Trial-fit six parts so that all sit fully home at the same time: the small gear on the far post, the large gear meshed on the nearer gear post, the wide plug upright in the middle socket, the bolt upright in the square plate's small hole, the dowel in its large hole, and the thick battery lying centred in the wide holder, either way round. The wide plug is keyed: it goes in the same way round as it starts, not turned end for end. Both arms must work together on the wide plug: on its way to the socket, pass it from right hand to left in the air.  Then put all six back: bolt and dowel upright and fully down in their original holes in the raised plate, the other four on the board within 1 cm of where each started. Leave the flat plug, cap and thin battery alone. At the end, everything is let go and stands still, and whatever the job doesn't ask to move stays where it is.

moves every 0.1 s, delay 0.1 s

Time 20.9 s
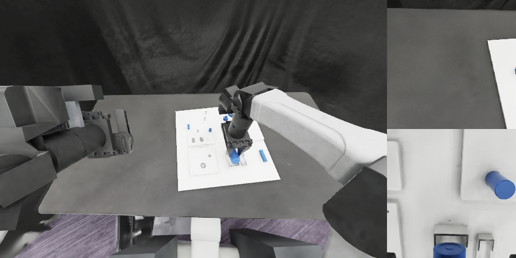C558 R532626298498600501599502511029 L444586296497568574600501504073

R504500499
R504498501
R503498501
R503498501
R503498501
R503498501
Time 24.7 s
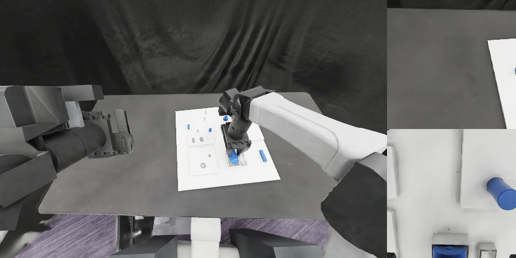C558 R533632298499600499599502510029 L444586296497568574600501504073

R497521509500500499490
R497523509
R497525508499500499490
R498527508
R498527508
R498527508
R498527508
R498527508
R498527508
R498527508
R498527508
R498527508
R498523508
R497519508500500499490
R497515509501500500490
R497511509502500500490
R497511510
R496511511503500501490
R496511513504500501490
R495511514504500501490
R495511515505500501490
R494511516506500501490
R494514516505500501490
R494517517505500501490
R494520517504500501490
R494522517504500501490
R494525517503500500490
R494528517
R494527517
R494527517
R494527517
R494527517
R494527517
R494527517
R494527517
R494527517
R494523517504500501490
R494519517505500501490
R494515518505500501490
R494511518506500502490
R493511519507500502490
R493511520507500502490
R492512522508500502490
R492511523509500503490
R491511524509500503490
R491512525510500503490
R490514525509500503490
R490517525509500503490
R490520525508500503490
R490522526508500502490
R490525526507500502490
R490528526507500502490
R490527526507500502490
R490527526507500502490
R490527526507500502490
R490527526507500502490
R490527526507500502490
R490527526507500502490
R490527526507500502490
R490527526507500502490
R491519523507500502490
R492511520508500503490
R494499516508500503490
R495488512509499504490
R497474507509499504490
R499459502510499505490
R499465500508499503490
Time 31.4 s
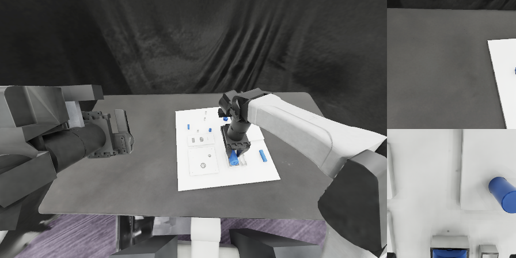C558 R532629299497600502599503510029 L444586296497568574600501504073

R500477498504499502490
R501494495499499499490
R501502494497499498490
R502505493496499497490
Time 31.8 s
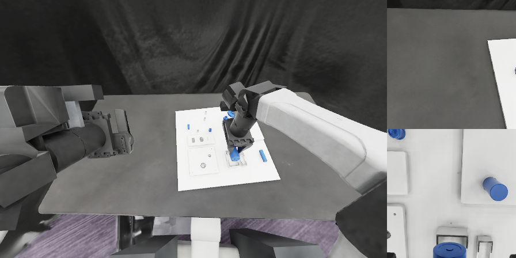C558 R532624299495600507599504510029 L444586296497568574600501504073

R502508492495499497490
R502509492494499496490
R503509492494499496490
R503509492494499496490
R503507492495500497490
R503506492495499497490
R503505492495499497490
